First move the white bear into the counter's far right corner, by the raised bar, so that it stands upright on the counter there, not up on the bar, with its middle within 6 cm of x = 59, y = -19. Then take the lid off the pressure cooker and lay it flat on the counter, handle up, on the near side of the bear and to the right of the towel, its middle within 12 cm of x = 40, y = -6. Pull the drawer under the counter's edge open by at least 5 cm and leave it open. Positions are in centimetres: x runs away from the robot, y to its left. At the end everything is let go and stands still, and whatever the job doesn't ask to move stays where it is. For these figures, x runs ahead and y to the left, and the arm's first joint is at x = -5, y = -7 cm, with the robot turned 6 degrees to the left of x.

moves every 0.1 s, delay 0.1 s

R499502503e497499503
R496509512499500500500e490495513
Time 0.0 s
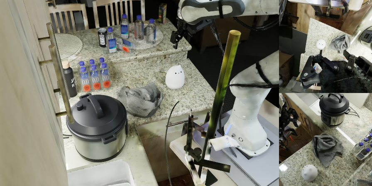C541 R552674540498599513420506441088e632591442

R492521525498499500500e479490527
R489535542496499500500e467486545
R489550557495499500500e455484563
R490563568493499499500e447487580
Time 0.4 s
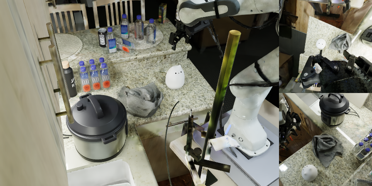C541 R550682547497599511419505441088e626589451

R493576574493499499500e443493591
R497585575493499498500e443502598
R503590571493499498500e447512598
R508589564494499498500e453520592
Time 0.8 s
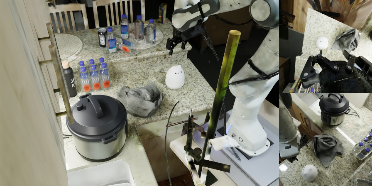C541 R550701563497600505419501441088e615587470

R511582555496499497500e461524580
R510568543497499498500e470524565
R506547531e480519545
R502524519e489512526
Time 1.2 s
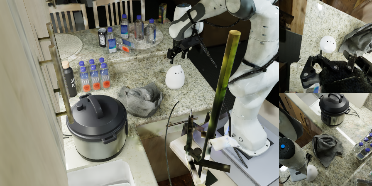C541 R555726577500600500418500442088e604592492

R499507512
R498498508
R499495506
R500496504
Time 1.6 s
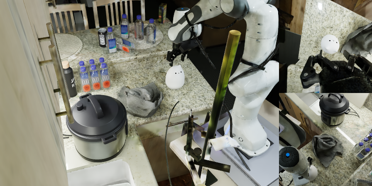C541 R554731581500600499418499442088e601595498

R501497503
R502498502
R502498501
R502499501
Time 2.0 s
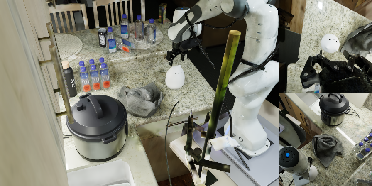C541 R554730581500600500419500441088e601595498

hold
hold
hold
hold
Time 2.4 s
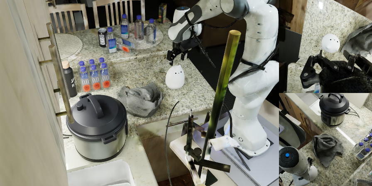C541 R555730582500600500419500441088e601595499

hold
R499507497
R498514495
R498529495
R499543496
R499540498
R499540499
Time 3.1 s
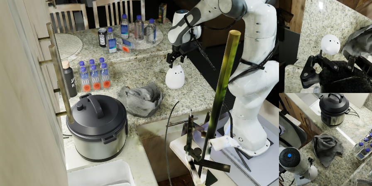C541 R554738580500600500420500440088e600597501

R499538500
R498533501
R498531501
R498525501
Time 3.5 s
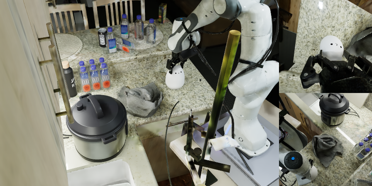C541 R555746580500600500420500440088e597600506

R498523500
R498522500
R498523500
R499520499
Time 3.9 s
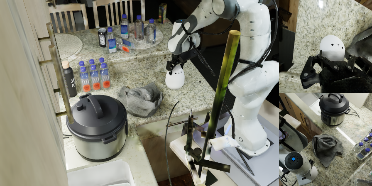C541 R554748580500600500420500440088e597601507

R499518499
R499517499499501499460
R499517499499501499460
R499517499499501499460
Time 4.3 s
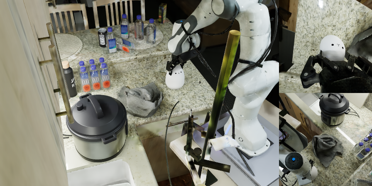C541 R554748581499600501420500440085e596602508

R499517499499501499460
R499517499499501499460
R499517499499501499460
R499517499
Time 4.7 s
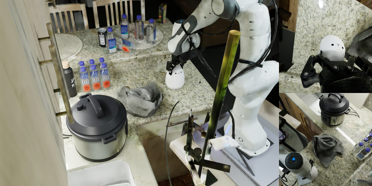C541 R554748581499600501420500440085e596602508

R499517499
R499517499
R499517499
R499505499
R499493499
R499482499
R499471499
R499472499
R500477498
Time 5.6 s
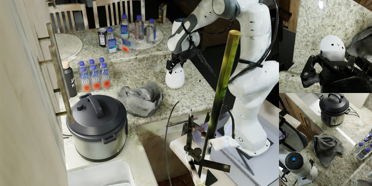C541 R554744581500600500420500440085e597601506

R501485496
R501492495
R501495495
R501495495
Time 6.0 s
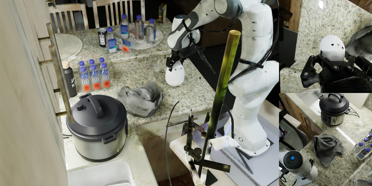C541 R554742581500600500420500440085e598599504

R501495496
R500495497
R500497497
R500499497
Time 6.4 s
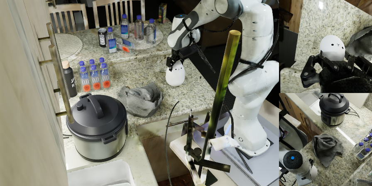C541 R554741581500600500420500440085e598599504

R500500498
hold
hold
hold
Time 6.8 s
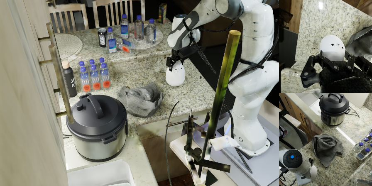C541 R554740580500600499420500441085e599598503

hold
R507501514
R515501527
R516501530
R519502539
R520504544
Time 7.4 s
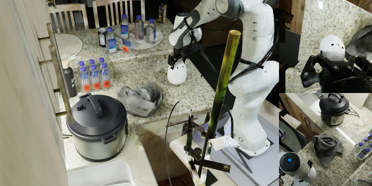C541 R558739584500600500418501443085e599599504

R521507548499497500490
R522508551499497500490
R523509552499497501490
R522510552499497501490
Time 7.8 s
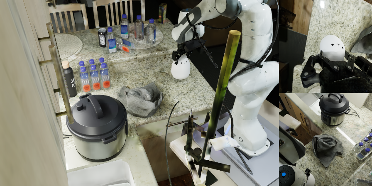C541 R565738595501600501418501443085e601601508

R521510552498497501490
R521510552498497501490
R519510552498497501490
R518513550498497502490
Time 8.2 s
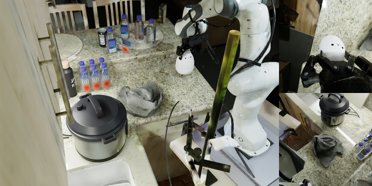C541 R574738610502600501418502443085e602606516

R517516549498497502490
R511525537498497502490
R505532527498497502490
R500533517498497502490
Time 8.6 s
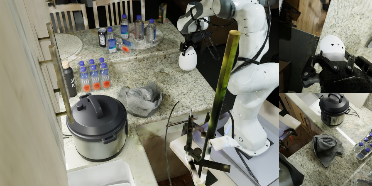C541 R579740619502600501418502443085e603610521

R497530511499497502490
R496523510499498503490
R496517510500498503490
R496512511501498503514
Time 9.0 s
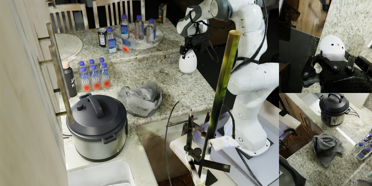C541 R580746620503600499418502442085e602614525

R496510510501497503500
R497510510501497503500
R497510509501498503500
R497512508501498503500
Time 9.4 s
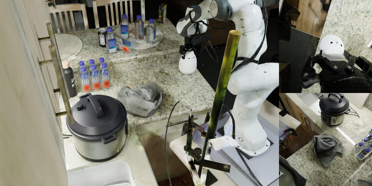C541 R579745621502600500418501442088e602614525

R499513506
R500512505
R500509502
R501506502
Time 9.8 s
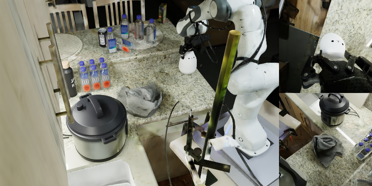C541 R579747622500600500419500441088e602615526

R501505501
R501504500
R501497500
R501489499
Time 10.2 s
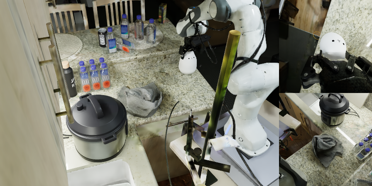C541 R578748623500600500419500441088e602616527

R501471499
R501454499
R502438498
R502426494
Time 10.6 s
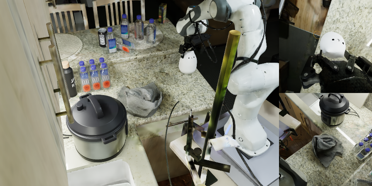C541 R578743625499600502419500441088e603614525

R503439490
R503457488
R503475486497500498500
R503486486497500498500
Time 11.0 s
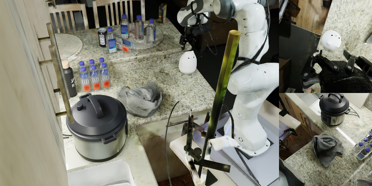C541 R578731626499600502419500441088e604610522

R503489487497500498500
R503488488
R503488490
R502489492
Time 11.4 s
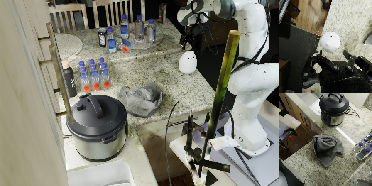C541 R578730624499600500419499441088e604609521

R502492494
R502497496
R502500497
R502502499
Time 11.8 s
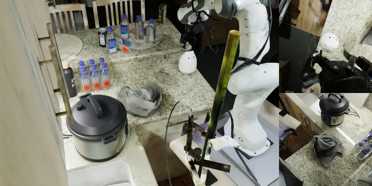C541 R578727622499600499420499441088e604608519

R501502501
R500501502
R499501503
R499501503
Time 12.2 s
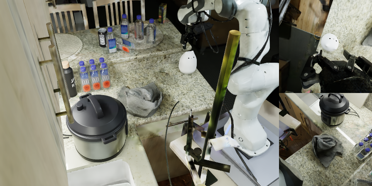C541 R579728622500600499420500440088e604607519

R499501503
R499501503
R499501503
R499501503
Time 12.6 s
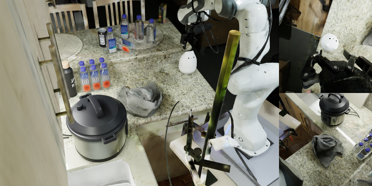C541 R579728622500600499419500441088e604607519

R494500502501497501500e499501501
R478498498500491501500e495501500
R454495491500482501500e489501498
R425491481499470501500e482502495
R399486469498459501500e476502493
R379481454497449501500e471502490
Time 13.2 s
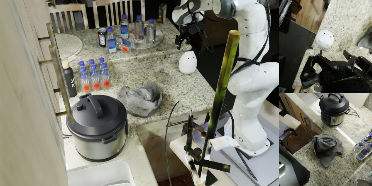C541 R565726619500600500431500428088e600608517

R367476438496441500500e468502486
R406481453497455500500e478502490
R404479442497451500500e476502488
R398475426497443500500e475502485
